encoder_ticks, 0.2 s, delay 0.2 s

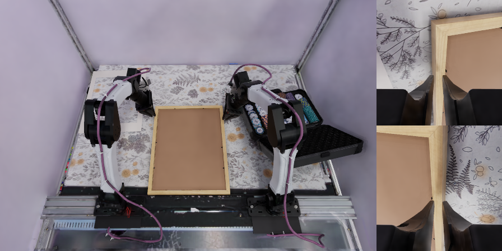R joints 13 120 88 -42 -18 18, 403 -144 43, 21 36 -91, 0 -93 -37, 14. L joints -5 125 97 -49 20 -10, 426 206 42, 19 -36 -92, 2 -93 37, 12. Camera -176 8 954, 50 2 -86, 1 -100 -2
2196,3411,3053,1573,1848,2256,14,1989,3467,3146,1490,2274,1929,12

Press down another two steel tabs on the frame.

2197,3411,3037,1583,1844,2255,12,1989,3472,3145,1492,2278,1940,12
